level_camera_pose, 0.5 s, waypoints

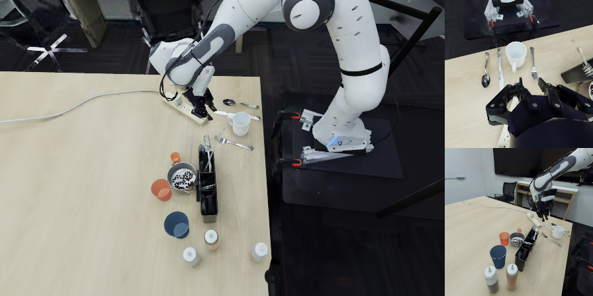R -44 855 654, 55 82 -18, -31 0 -95, 46. Camera 982, 0 87 49, 100 0 0
R489714413555582482469500405046

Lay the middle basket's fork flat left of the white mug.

done
